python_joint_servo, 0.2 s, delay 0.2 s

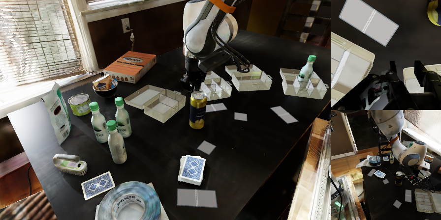R joints -17 31 2 -123 -8 155 3, 547 -153 87, 1 -5 -100, 18 98 -5, 33. Camera 195 495 546, 49 -63 -60, -80 -60 -3
arm.servo_j([-0.304, 0.537, 0.036, -2.148, -0.137, 2.699, 0.045])
arm.gripper.move(0.033)

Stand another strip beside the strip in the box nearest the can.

arm.servo_j([-0.386, 0.457, 0.040, -2.311, -0.091, 2.794, 0.018])
arm.gripper.move(0.040)
